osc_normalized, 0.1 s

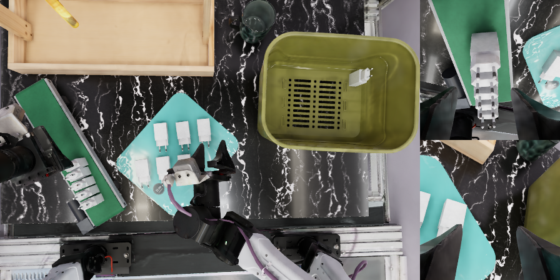R 306 -25 139, 96 3 -26, 16 -85 50, 56. L 267 341 156, 12 1 -99, 38 -93 4, 56. Camera 313 0 741, 1 -4 -100, -2 -100 4

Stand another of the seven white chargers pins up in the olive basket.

[-0.039, 0.036, -0.044, 0.055, -0.012, 0.000, -0.29, 0.000, 0.000, 0.000, 0.000, 0.000, 0.000, -0.30]
